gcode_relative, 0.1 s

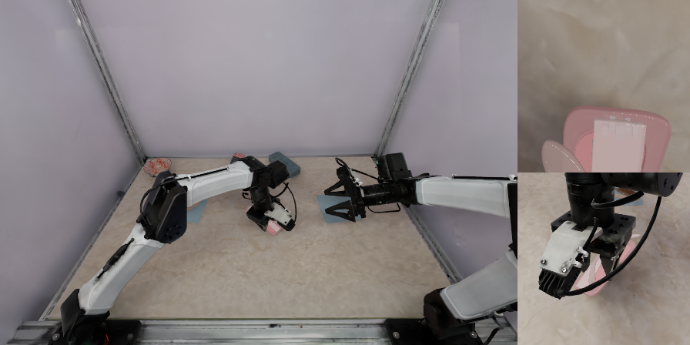R 294 -202 171, 17 91 -37, 98 -18 1, 68. L 322 -22 37, 2 -16 -99, -79 60 -11, 43. Camera -169 -4 667, 77 1 -64, 0 -100 -2

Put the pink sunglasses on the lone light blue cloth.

T1 G91 G1 X3.3 Y5.2 Z0.3 A1.0 B0.0 C0.2 S68.1
T2 G91 G1 X0.4 Y-0.4 Z8.1 A-2.9 B1.2 C0.6 S37.7
